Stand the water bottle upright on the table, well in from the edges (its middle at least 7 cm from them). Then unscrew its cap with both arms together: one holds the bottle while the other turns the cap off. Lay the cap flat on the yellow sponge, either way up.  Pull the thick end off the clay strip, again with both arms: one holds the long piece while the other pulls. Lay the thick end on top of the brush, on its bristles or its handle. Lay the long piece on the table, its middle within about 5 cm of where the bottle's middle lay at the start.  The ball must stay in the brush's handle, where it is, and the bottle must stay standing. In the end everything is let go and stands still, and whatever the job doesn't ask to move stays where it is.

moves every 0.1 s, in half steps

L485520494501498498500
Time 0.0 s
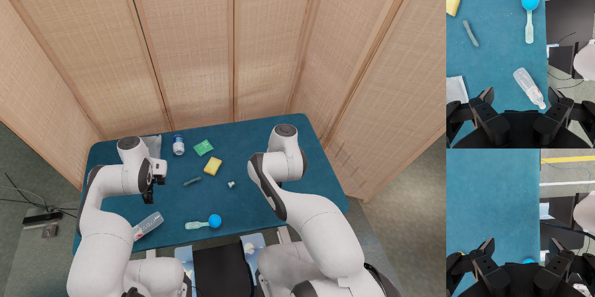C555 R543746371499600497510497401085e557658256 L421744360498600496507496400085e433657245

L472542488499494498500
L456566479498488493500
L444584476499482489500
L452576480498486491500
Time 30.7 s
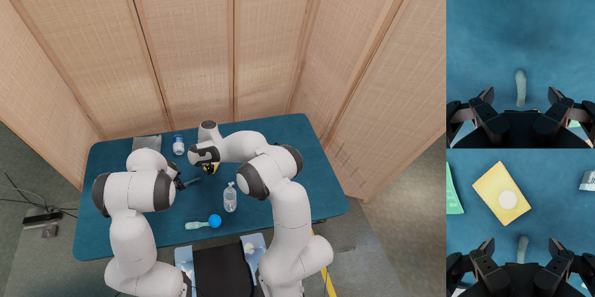C555 R466801420486599491549500413085e530673345 L438806406538591516458501591085e434663323

R465538469490522522500 L516542509
R464544480493518517500 L511542511
R468540487496514515500 L504532514
R469548493497510512500 L503532513505504504500
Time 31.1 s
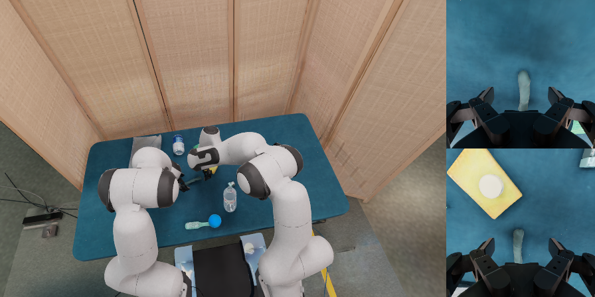C555 R462805415480597489543499410085e530674346 L441812406539591515458503591085e435666327

R473548501497506510500 L501528513505504504500
R476546506498506508500 L501526513505502504500
R477540508500506508500 L499522512505502504500
R476536510500506508500 L495514509505502504500
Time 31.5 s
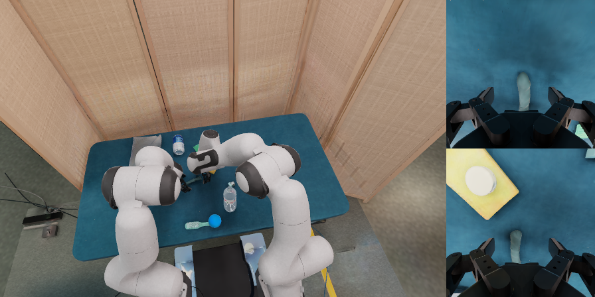C555 R461810414479597489542499409085e529676347 L443815407539591514459503591085e436668330

R476534512500504508500 L493508509507502504500
R478532511500504508500 L492504508507502504500
R478532512500504506500 L492502506507502504500
R478534512500504506500 L492502506507502506500
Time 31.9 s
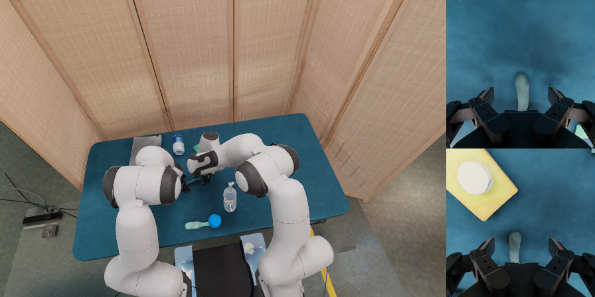C555 R460812413478597489542499409085e529677348 L443816407539591515459502591085e436668330

R477532514500504506500 L493502502505500505500
R477526514500504506500
R479522517500504506500
R480518519500504506500
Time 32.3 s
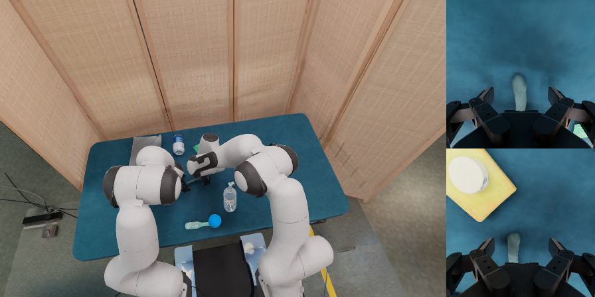C555 R460814412478597489542499409085e528679349 L442816408537591517459500591085e436669331

R480514519500504506500
R480514519500504506500
R480514519500504506500
R483514518500504506500 L503498497
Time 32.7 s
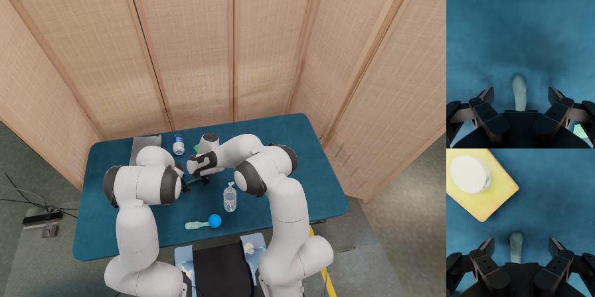C555 R459815413477597489541499409085e528679350 L441816408537591517459499591085e436669331

R486512513
R492508508
R497504503
hold
